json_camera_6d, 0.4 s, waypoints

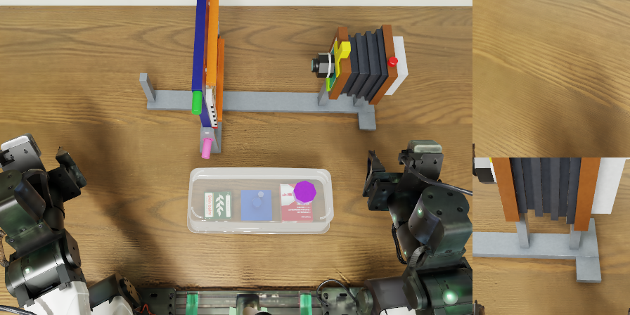R 266 1 682, 0 -72 69, 100 1 1, 59. L -343 7 697, -37 -58 72, 91 -40 15, 70. Camera 890, 1 -33 -94
{"right": {"position": [0.266, 0.001, 0.682], "rotation": [0.010, -0.691, -0.723, 1.000, 0.006, 0.009], "gripper": 0.059}, "left": {"position": [-0.343, 0.007, 0.697], "rotation": [-0.201, -0.711, -0.674, 0.906, -0.397, 0.149], "gripper": 0.070}}

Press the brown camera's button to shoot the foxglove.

{"done": true}
